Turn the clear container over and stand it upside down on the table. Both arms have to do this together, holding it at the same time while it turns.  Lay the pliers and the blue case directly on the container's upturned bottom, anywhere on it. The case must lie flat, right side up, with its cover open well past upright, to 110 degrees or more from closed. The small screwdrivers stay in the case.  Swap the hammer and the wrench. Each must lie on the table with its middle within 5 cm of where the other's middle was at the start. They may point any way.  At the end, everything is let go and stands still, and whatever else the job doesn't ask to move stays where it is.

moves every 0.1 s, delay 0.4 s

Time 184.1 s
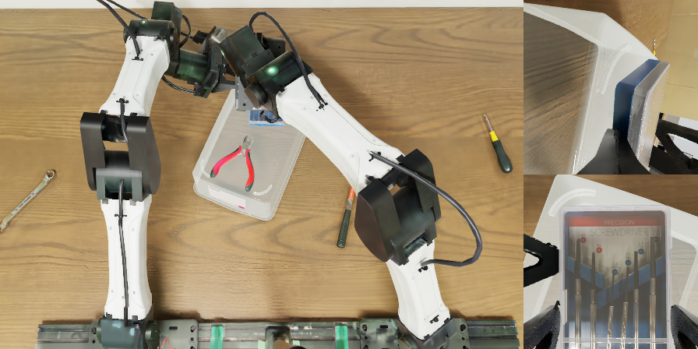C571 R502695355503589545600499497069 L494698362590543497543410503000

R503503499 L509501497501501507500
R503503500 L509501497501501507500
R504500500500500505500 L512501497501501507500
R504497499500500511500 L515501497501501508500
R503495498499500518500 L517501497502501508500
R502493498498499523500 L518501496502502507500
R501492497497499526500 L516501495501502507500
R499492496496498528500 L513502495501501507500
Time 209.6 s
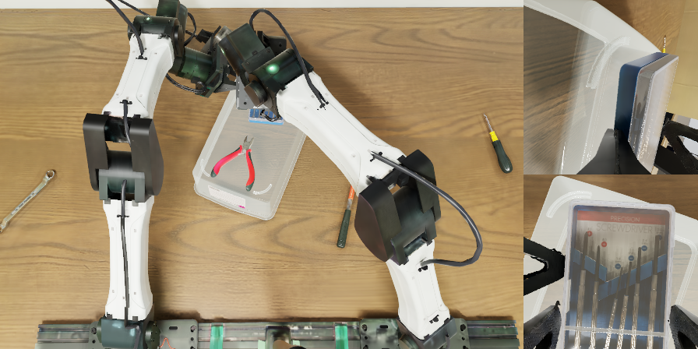C571 R503694355504589546600498496069 L495698361587549496549413502000

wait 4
L504500499
L507501498
L510501496
L512501492
L511500491497501500500
L511500490498501501500
L514500489498502502500
L515500488498502502500
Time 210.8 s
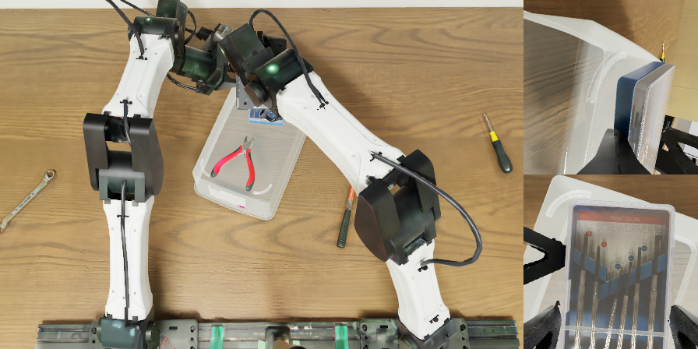C571 R503694355504589545600497496069 L496698363588548498548412500000

L514500488498502502500
L514500488498502502500
L514500488498503502500
L513500488498503502500
L514500488498503502500
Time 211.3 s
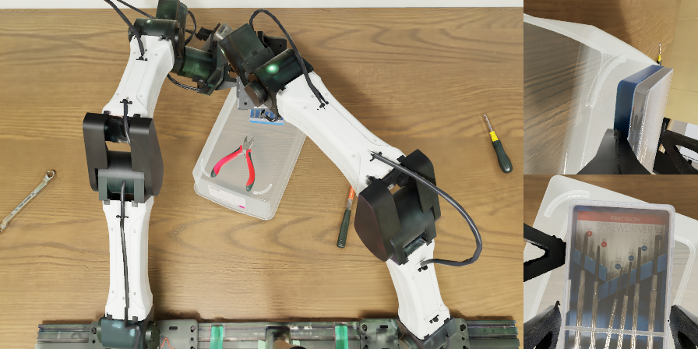C571 R503694355505589545600497496069 L496698363588547499547412501000

L514500488498503502500
L514500488498503502500
L514500488498503502500
R500499500500500507500 L516500488498503502500
R501496500501500514500 L519499487498503502500
R502494499501499520500 L521499487499503502500
R502492497500499525500 L522499486498503502500
R501491495499498528500 L520500485497503502500
R500491493498498529500 L519500484497504502500
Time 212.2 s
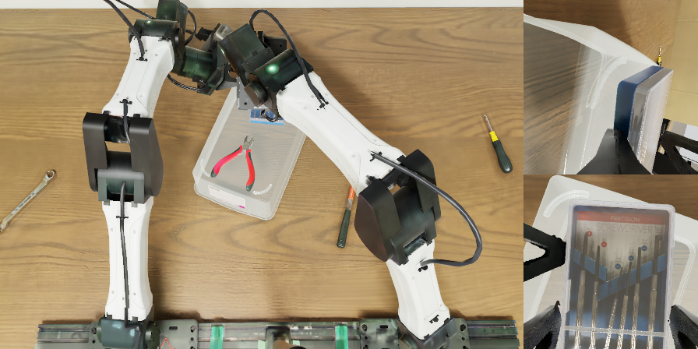C571 R504694355504589546600498496069 L496698363588547500547412502000

R501492491498498529500 L516500485497504502500
R501492489498498529500 L512500486498503502500
R501492488497498529500 L498498488498503502500
R501492488497497528500 L486498487497503502500
R500494488496498521500 L487497490500503502500
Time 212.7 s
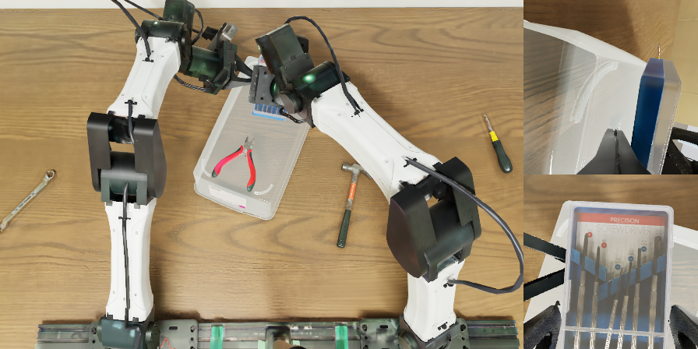C571 R506692357480584551597526496069 L499698363588547500547412501000

R500495487496498520500 L483495496503502500500
R501494487497498520500 L481494497503502500500
R501495486497498519500 L481492496
R501495486497498516500 L490488495504502499500
R500495487497498514500 L499485493504502498500
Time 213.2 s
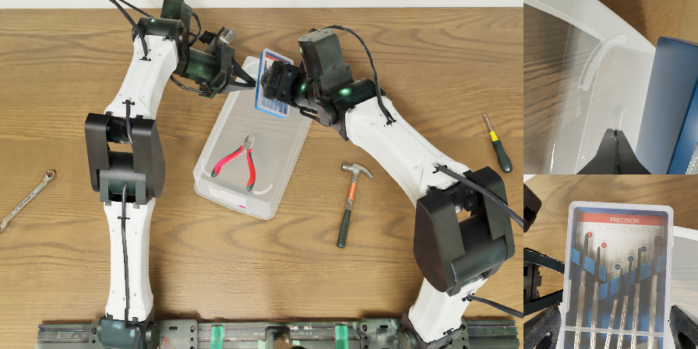C571 R507690358456573553584554498069 L497698360587549496550413503000

R500495487497498512500 L504483490502502497500
R500496487497498511500 L505481487501502497500
R499495487497498510500 L505478486502502498500
R499495487497498509500 L505476486502502498500
R500495487497498509500 L505474487503502498500
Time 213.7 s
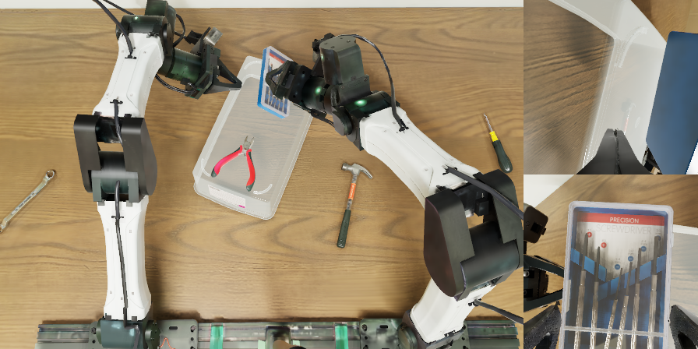C571 R508689358443563553573568498069 L490698360586551497551414503000

R500495487497498508500 L505473489503502498500
R499496487497499506500 L506473490504502498500
R499496487497499505500 L506473492505502497500
R499496487497499504500 L506473492504502497500
R499496488497499504500 L506474492504502497500
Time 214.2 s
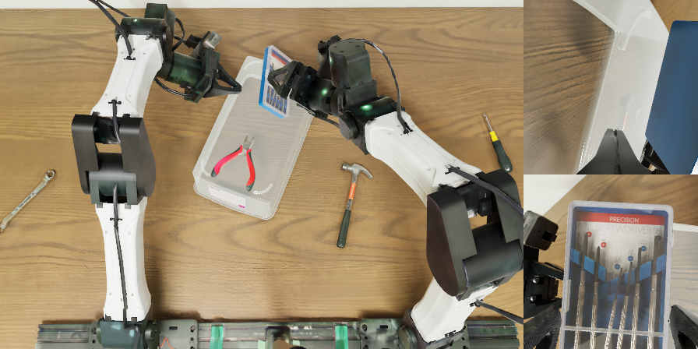C571 R509689357438558553567574499069 L490698358586551496551414505000

R499495488498499504500 L506473492504502497500
R499495491498499503500 L506475494504502497500
R500496494 L505479496504501497500
R500495498 L504486498503501497500
R500496499 L503494498
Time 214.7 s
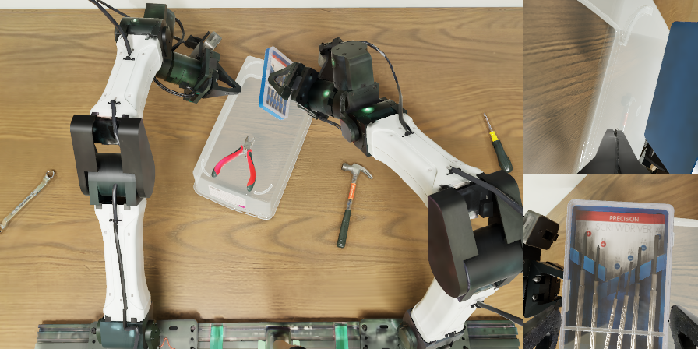C571 R509689356436556552565576498069 L490697357586552496552415505000

R501496501 L503499499
R501496501 L502500500
R500496501
R501496501
R501496502 L501502500
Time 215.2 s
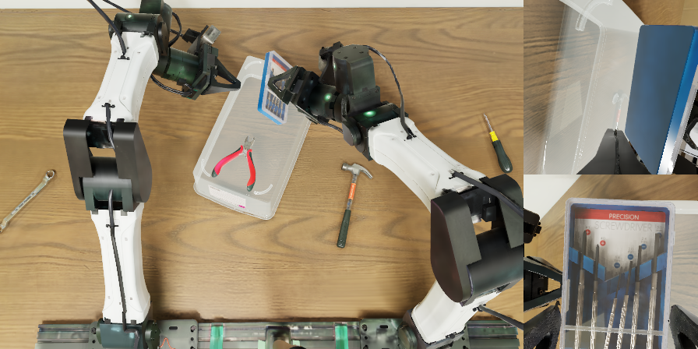C571 R508689354434556550564577497069 L490691356586550497551414501000

R501496502 L501502500
R500496502 L501502500
R500496502
R500496502
R500496502
R500496502
R500496502
R500497502
R500497502
R500497502
R500497502
R499497502501500496500 L498507511
R498498502501500492500 L496512521499500499500
R496498503501500485500 L497518526
R493500505502500479500 L497525524
R491501507503499476500 L499523515
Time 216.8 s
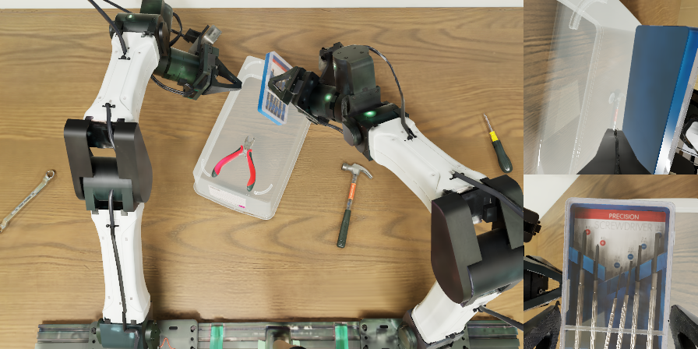C571 R509689354434557550564577496069 L491691356587549497549413501000

R491502511504498475500 L500517509
R492507513504498473500 L500509505
R494513513503499472500 L498506504
R494515512502499472500 L498506502
R495514513502499472500 L498507502
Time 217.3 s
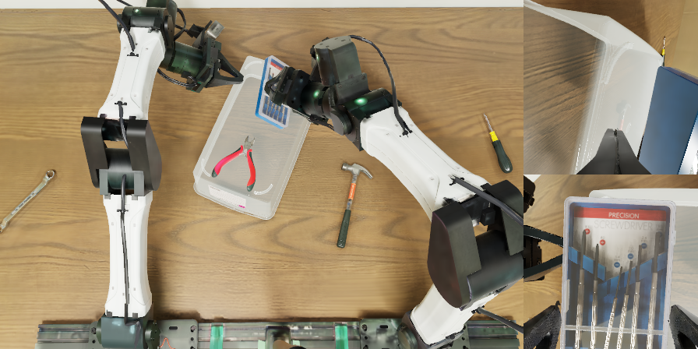C571 R508687351448572547578562492069 L491697363587549496549413502000

R495513513502498472500 L498507502
R496513513503498472500 L498506502
R496514512503498472500 L498506502
R497515511502499472500 L498506502
R498513511502499480500 L499504501
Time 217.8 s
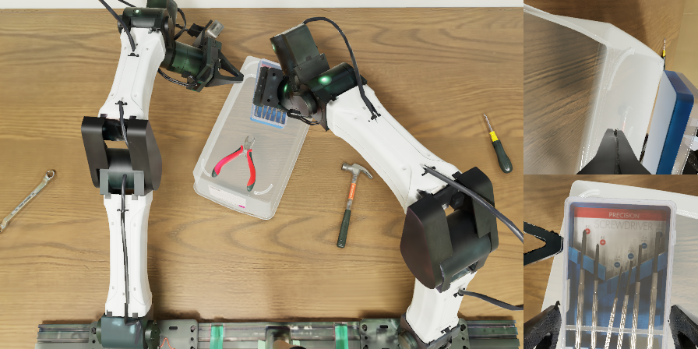C571 R505689352474586544595532493069 L491697363587549496549413501000

R499511512503499488500 L499502501
R501509510503499493500 L499502501
R500509508501499495500 L499502501
R499511506500499496500 L499502501
R498512506500499496500
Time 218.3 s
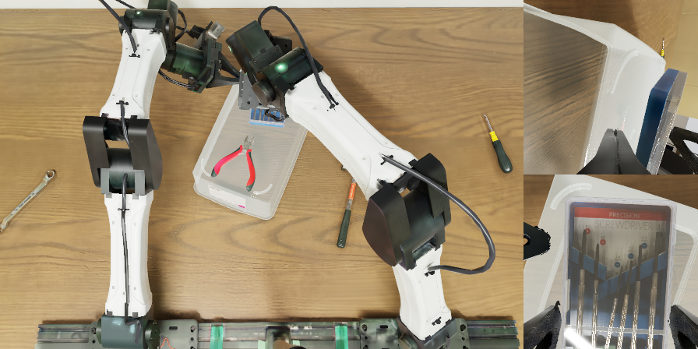C571 R504691353500590543600503495069 L491698363588548496548412502000

R499513503500499497500
R499509502
R498505501 L507502499
R499506500 L515502499
R498506500 L518502498
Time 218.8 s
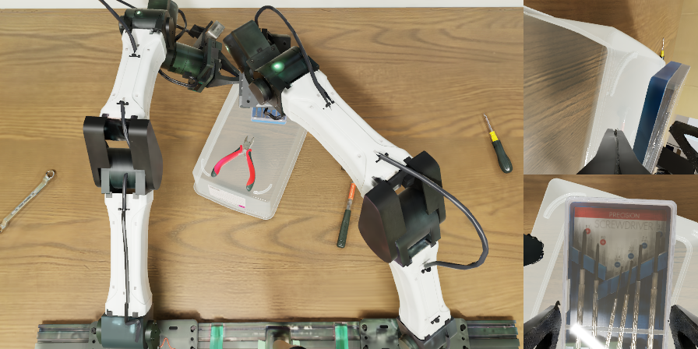C571 R504693354503589545600499495069 L491698364588548496548412501000

R499506499 L520501493497500501500
R499506499 L520501492497500503500
R500506498 L514501491497500503500
R500506498 L511501492497500504500
R500506498 L511502492497500504500
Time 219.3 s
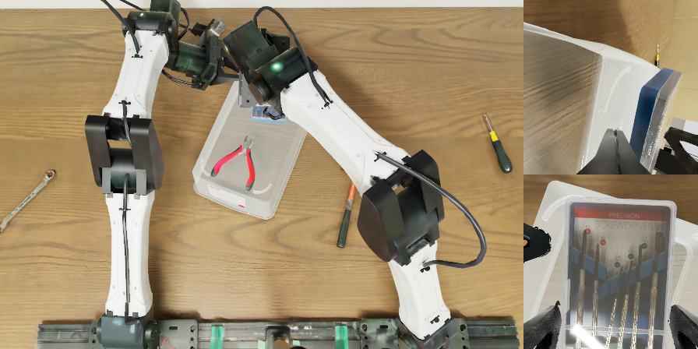C571 R504693355503589546600499495069 L494698366589545498545411500000

R500506498 L514502492498501504500
R499505498 L516502492499501504500
R499505497 L518502491499501504500
R498506497 L517502490498502505500
R497505497497499501500 L515502489497502505500
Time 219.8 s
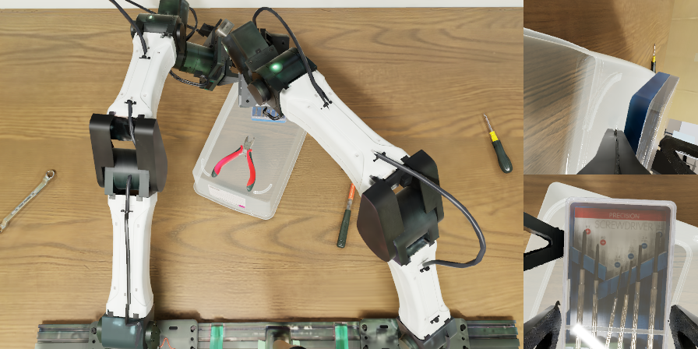C571 R504693356504588547600498495069 L497698366590544498544410501000

R497505496497499501500 L514502490498502504500
R497505497 L514502490499502504500
R496505497497499501500 L514502489498502504500
R497505497 L514502489498502504500
R496505497 L514502489498502504500
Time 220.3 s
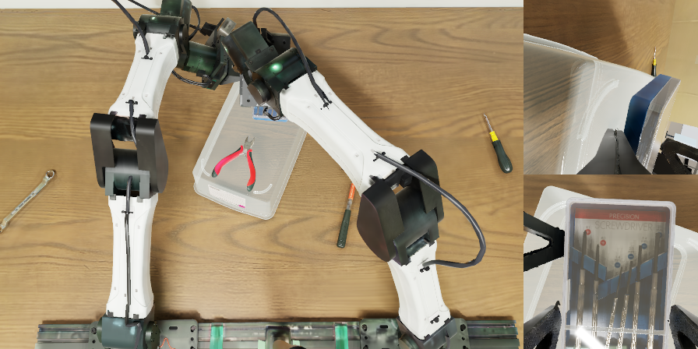C571 R505693356506588547600496494069 L498698367590545499545411501000

R497505497497499501500 L514502489499503504500
R497505497 L514502489499503504500
R496505497497499501500 L499501489499503504500
R496505497497499501500 L484500490499502504500
R496505497497499501500 L475500492500503503500
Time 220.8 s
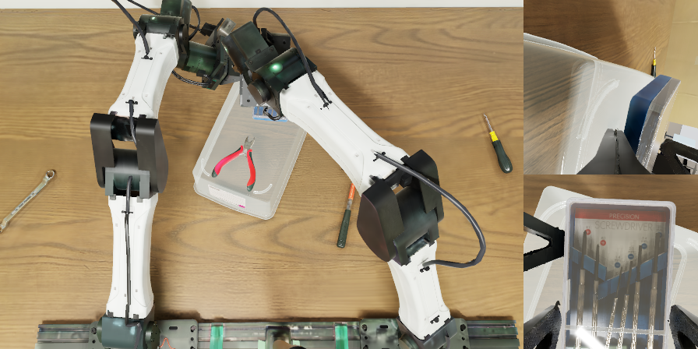C571 R505693356506588547600496494069 L498698367589545499545411502000

R497502498 L471498491503502503500
R498502498 L468497491506501502500
R498502498 L475497490505501502500
R498501499 L478495487504501503500
R498500499 L480494486504501504500
R498499499499499500500 L480493484503500505500
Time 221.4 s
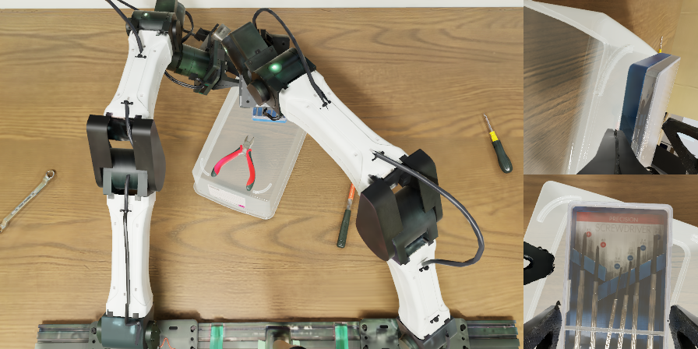C571 R504694356505588546600497495068 L494698362589546495546412505000

R499499499 L481492486503500505500
R499499499 L485492490503500505500
R499497498499498500500 L489493493503501505500
R499495497498497500500 L491493494503501504500
R498495496498497500500 L492493495503500504500
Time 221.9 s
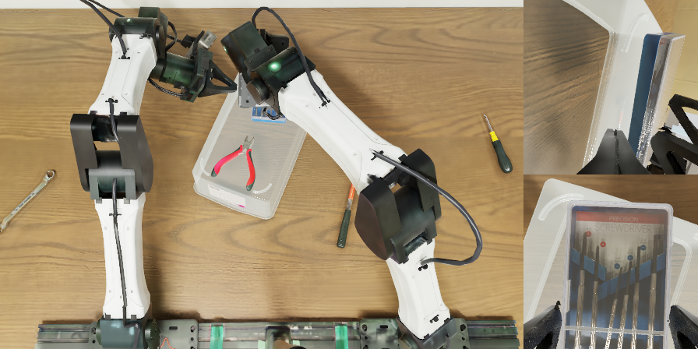C571 R504694355505589545600497495068 L487698358589545495545411503000

R499496496498496500500 L493493496503500504500
R499496497498496500506 L493493496502500504500
R499497496498496500500 L494493498502500503500
R500498498499497500506 L496493499
R500499499 L499493499
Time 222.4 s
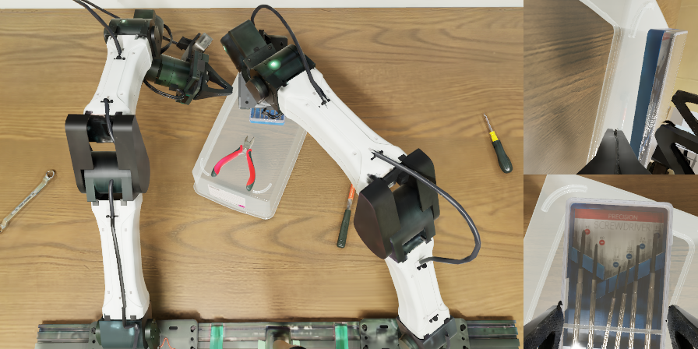C571 R504694354504590543600497497066 L485698357588546495547412503000

R501500499500499500506 L501493499
R501501499 L503492500
R502501499500499499506 L503492501502500497500
R502501499 L503493501
R502501498499499499506 L503495500
